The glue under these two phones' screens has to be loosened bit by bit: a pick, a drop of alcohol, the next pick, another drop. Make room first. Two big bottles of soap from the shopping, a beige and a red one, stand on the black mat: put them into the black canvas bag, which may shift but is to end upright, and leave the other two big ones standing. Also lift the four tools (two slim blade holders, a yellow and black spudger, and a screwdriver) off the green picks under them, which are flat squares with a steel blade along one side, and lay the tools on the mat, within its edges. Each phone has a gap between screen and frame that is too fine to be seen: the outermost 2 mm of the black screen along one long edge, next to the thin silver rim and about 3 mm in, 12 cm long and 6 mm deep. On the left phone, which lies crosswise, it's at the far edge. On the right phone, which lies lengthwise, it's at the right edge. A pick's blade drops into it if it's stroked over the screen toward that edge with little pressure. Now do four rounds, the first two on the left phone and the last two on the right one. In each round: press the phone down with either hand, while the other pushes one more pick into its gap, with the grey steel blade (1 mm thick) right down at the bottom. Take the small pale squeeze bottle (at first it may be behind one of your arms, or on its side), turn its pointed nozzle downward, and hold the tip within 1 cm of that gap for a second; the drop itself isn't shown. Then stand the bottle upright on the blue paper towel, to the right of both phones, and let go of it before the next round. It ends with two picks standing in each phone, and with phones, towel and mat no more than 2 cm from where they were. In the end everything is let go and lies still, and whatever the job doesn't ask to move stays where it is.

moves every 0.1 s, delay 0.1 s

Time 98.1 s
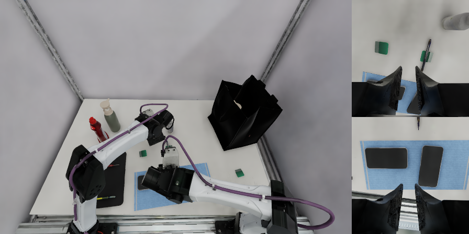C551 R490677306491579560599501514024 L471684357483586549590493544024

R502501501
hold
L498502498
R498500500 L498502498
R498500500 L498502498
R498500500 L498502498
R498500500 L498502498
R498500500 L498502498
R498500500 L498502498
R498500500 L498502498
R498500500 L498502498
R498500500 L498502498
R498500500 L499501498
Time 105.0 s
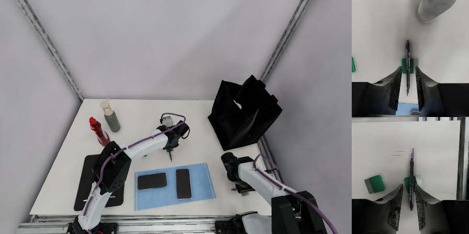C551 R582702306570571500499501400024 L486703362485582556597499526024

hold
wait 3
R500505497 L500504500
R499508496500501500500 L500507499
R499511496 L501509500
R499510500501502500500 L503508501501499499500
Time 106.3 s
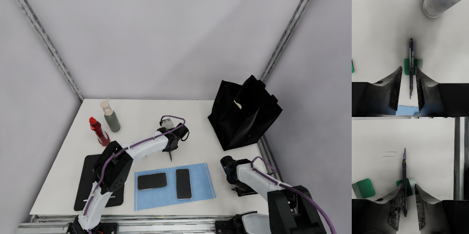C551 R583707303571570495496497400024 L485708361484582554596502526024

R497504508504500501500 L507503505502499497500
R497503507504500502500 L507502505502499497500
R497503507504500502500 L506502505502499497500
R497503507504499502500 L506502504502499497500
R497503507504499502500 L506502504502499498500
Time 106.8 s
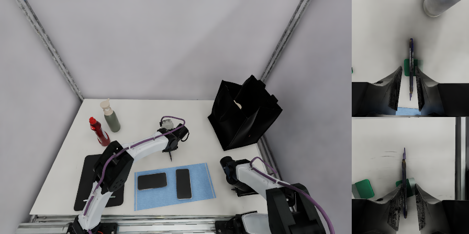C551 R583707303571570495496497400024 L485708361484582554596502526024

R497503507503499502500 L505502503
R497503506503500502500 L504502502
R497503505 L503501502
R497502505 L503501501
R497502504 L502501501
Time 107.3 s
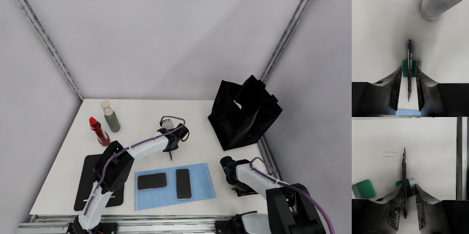C551 R583707303572570496496498400024 L486708362484582555596500527024

R497502504 L502501501
R497502504 L502501501
R497502504 L502501500
R497502504
R497502504
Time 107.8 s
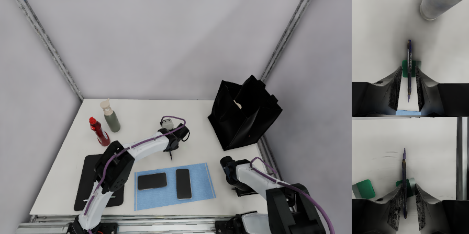C551 R583707303572570496496498400024 L486708362484581556596500527024

R497502504
R497502504502500502476 L501501499499500499476
R497502504502500502476 L501501499500500499476
R496503503501500502485 L500501498499500500484
R496503502501500503495 L497501497498501501494
R496503502501500503495 L497501497498501501494
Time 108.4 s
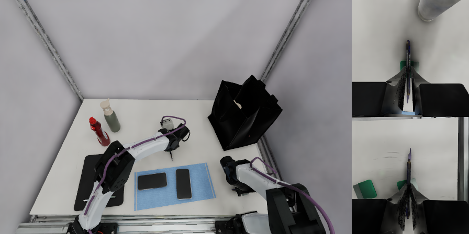C551 R583707304572569497496499400007 L487708363485581557596498528007

R496503502501500503495 L497501497498501501494
R496492502 L497489497
R496482503 L497476497
R490467509500495504495 L490459495498497500494
R486452514498490503495 L483442495500493500494
R481451516494484503495 L473438495502487498494
R478459512491481502495 L464435494504482497494
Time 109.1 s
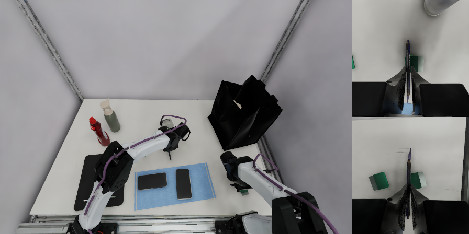C551 R579700310568573504500506400007 L485706359481584551596504529007

R481470505488482501495 L461436495506480496494
R479474504488481501495 L454442496507477497494
R477474507489479501495 L448452495507476498494
R479477507490481501495 L450463494506478500494
R477479507490480501495 L446470491506477501494
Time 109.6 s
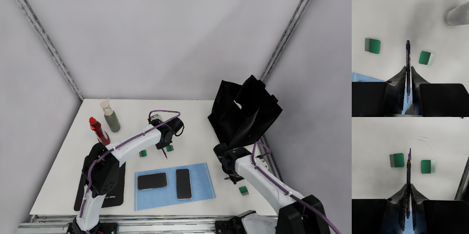C551 R570691316563576516523502403007 L475693356474585547588500548007

R476480507490480501495 L446472491506476501494
R478482506491481501495 L450474491507479501494
R476482507492480501495 L448473492507478501494
R475483507492479501495 L447473491508477501494
R477485507493481500495 L451475492507479501494
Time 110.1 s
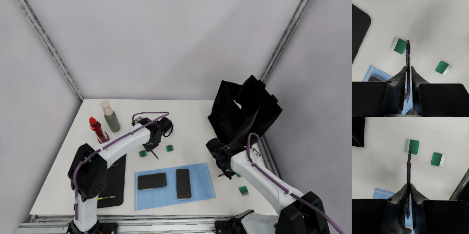C551 R560686320555579525545497411007 L460691351463585538574501568007

R474486508493480501495 L448477491507478502494
R472487509493479501495 L447479489507477502494
R474488509494481502495 L451481489506480502494
R470489510495480502495 L448482488506479503494
R467490511496479503495 L447483489506478503494
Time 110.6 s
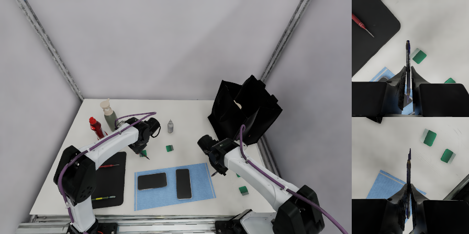C551 R550684323547583531564493424007 L445690346455585529555501584007

R469491511497481502495 L452484489506480503494
R465491512498480503495 L449486489506479503494
R464492512498479503495 L448488489506479503494
R466491511499481503495 L452489489505481503494
R463491511499480503495 L449491490505480504494
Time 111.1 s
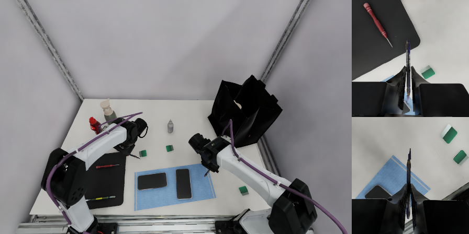C551 R538684325536585537580491441007 L431691342449584517532500595007

R460491510499479504495 L450493490505480504494
R463491509499481503495 L454494490504482504494
R460491507499480503495 L453498493504481504494
R459491506500479503495 L453501497504481504494
R461491505500481503495 L457502498504482504494
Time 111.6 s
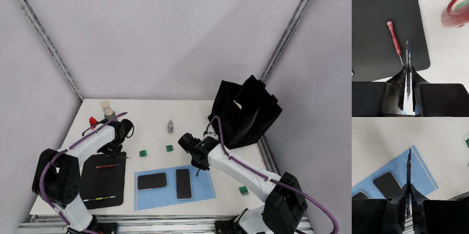C551 R526684327525588541592492461007 L416694339446584504509501600007

R459491504500480504495 L461510503503484504494
R460491504500481504495 L468517506502487504494
R461491503501481504495 L472522506501489504494
R470491503501486503495 L477516504501492504494
R473491503501487503495 L483510503503495504494
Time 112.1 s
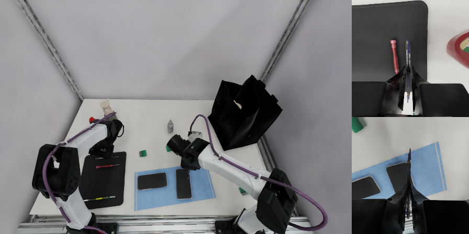C551 R513684326512589544598495483007 L405701340446584493491502600007

R476490504502489503495 L488506502503497504494
R476490504502490503495 L489506500503498504494
R477490503502490503495 L489506499502499504494
R479490503502492503495 L489505499502499504494
R481490504502493503495 L489503500502499504494
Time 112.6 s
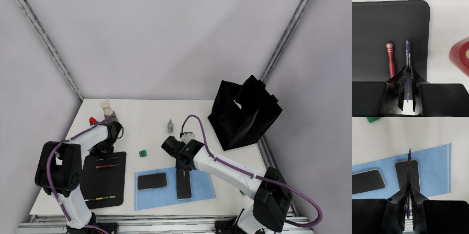C551 R507685325506590544600496494007 L404706340446584493488501599007

R482490503502493503495 L489503500502499504494
R482490504502493503495 L488503499501499504494
R482490503502493503495 L488502498501498504494
R485490504502495502495 L488499498501498504494
R488489504502496502495 L488499498501499504494
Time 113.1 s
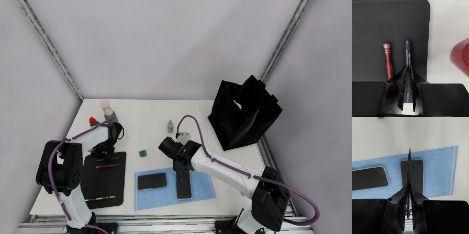C551 R503685324503590544600497501007 L404708341446584493488501599007

R490489505502498502495 L488499498501499504494
R491489505502498502495 L488499498501499504494
R491489505502498502495 L488499498501499504494
R492490504502498502495 L488499498501499504494
R494492503 L489497498500499504493
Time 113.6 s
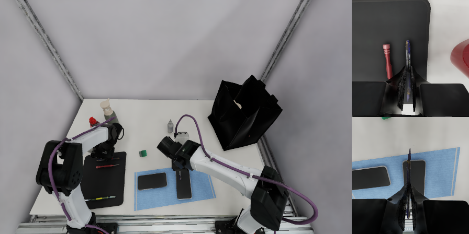C551 R501684325501589545600498502007 L404708341446584493488500599007

R497496501 L489497498500499504494
R499498500 L489497497500499504494
L489497497500499504494
L489497497500499504494
L489497498500499504494
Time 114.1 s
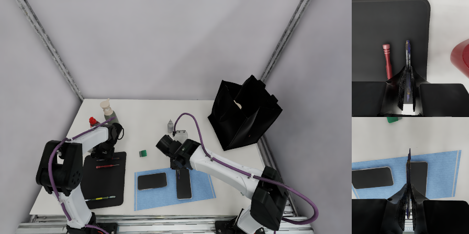C551 R500682326499589546600499503007 L404708341446584493488500599007

L489497498500499504494
L489497498500499504494
L489497498500499504494
L489497498500499504494
L489497498500499504494
L489497498500499504494
L489497498500499504494
L489497498500499504494
R486502496500493501495 L489497498500499504494
R471503494500486502495 L489497498500499504494
R467503494500485502495 L489497498500499504494
R459503495502482504495 L489497498500499504494
R455502497503481505495 L489497498500499504494
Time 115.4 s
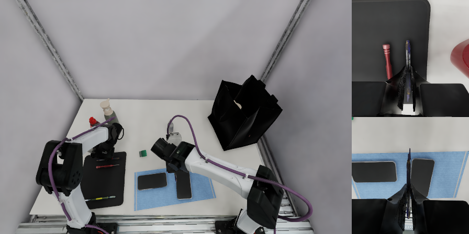C551 R494684322495590544599498515007 L404708341446584493488500599007

R460501499503483506495 L489497498500499504494
R456502497504481506495 L489497498500499504494
R454503496504480507495 L489497498500499504494
R459502497504482507495 L489497498500499504494
R454503495505481508495 L489497498500499504494
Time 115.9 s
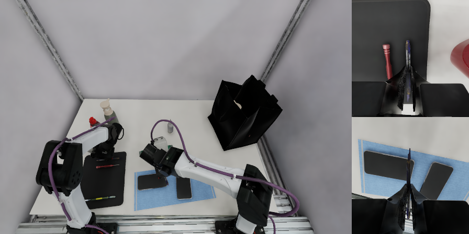C551 R481687318483589542593500537007 L404708341446584493488500599007

R453503494505480508495 L489497498500499504494
R457501496505482507495 L489497498500499504494
R453501494505481508495 L489497498500499504494
R451500493505480508495 L489497498500499504494
R456499495505482508495 L489497498500499504494
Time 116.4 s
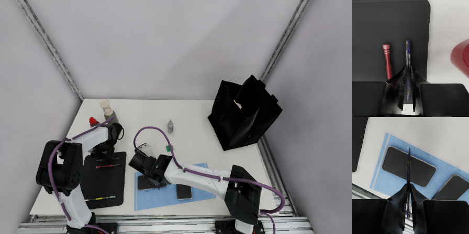C551 R468690313471588538582502557007 L404708341446584493488500599007

R453499493505480509495 L489497498500499504494
R451500492505479509495 L489497498500499504494
R455497495505482509495 L489497498500499504494
R451497494505480509495 L489497498500499504494
R449496493505479509495 L489497498500499504494
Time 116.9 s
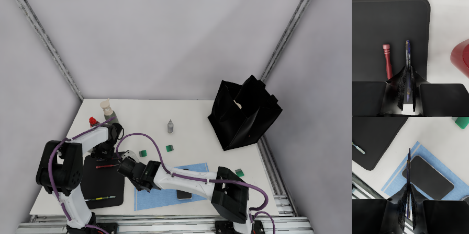C551 R455693308459586532567504574007 L404708341446584493488500599007

R454495496505482509495 L489497498500499504494
R451495495505480509495 L489497497500499504494
R450496495504479508495 L489497498500499504494
R454494497504481508495 L489497498500499504494
R452494497504479509495 L489497497500499504494
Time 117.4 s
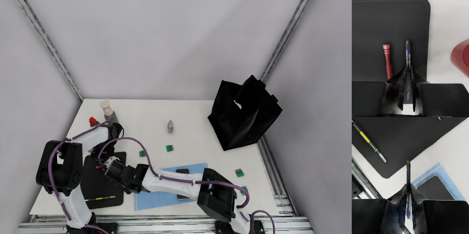C551 R440694305449583525548504587007 L404708341446584493488500599007

R453496496504478508495 L489497497500499504494
R457494498503480508495 L489497498500499504494
R455496498503478508495 L489497498500499504494
R456499497503476507495 L489497498500499504494
R466498497503481506495 L489497497500499504494
